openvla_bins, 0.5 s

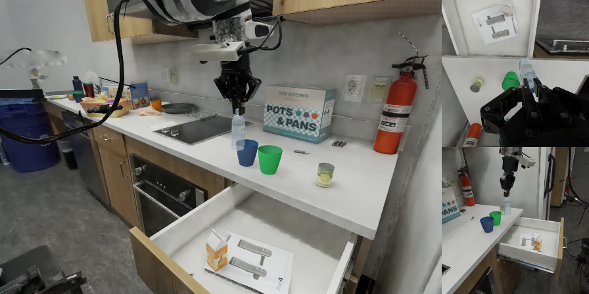R 49 -101 590, 12 85 51, -77 -25 58, 15. Camera 537, 0 -93 -37

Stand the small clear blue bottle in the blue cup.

141 112 175 128 129 128 0
